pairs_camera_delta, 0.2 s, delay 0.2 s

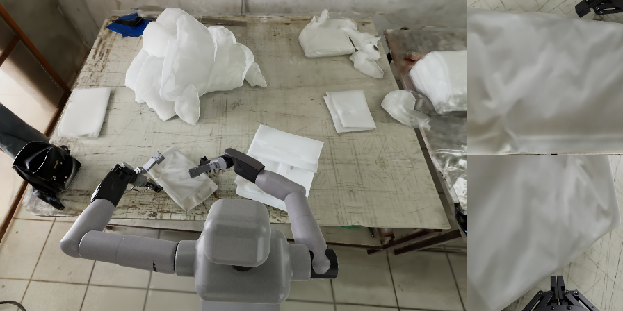R -175 55 1345, -58 12 81, -30 -95 -8, 0. L -369 167 1292, 34 35 87, 73 49 -48, 0. Camera 1253, -1 -49 -87

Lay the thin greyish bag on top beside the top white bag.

R: position x=+77 y=-22 z=-60 rotation rx=+0.0 ry=-3.2 rz=-4.1 | L: position x=+98 y=-18 z=-63 rotation rx=+1.1 ry=-0.9 rz=-3.2
